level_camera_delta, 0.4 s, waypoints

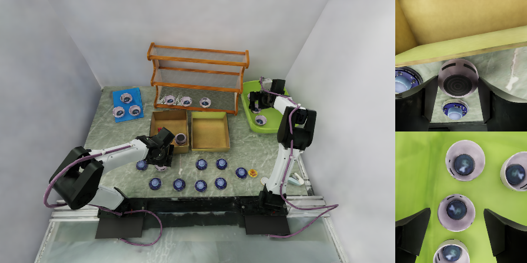R 369 801 686, -15 70 69, 97 -1 22, 87. L -158 828 332, 2 95 32, 99 2 -13, 64. Camera 854, 2 85 53, 100 -2 0

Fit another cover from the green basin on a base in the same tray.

R499515499498501501501 L490518487494500505485
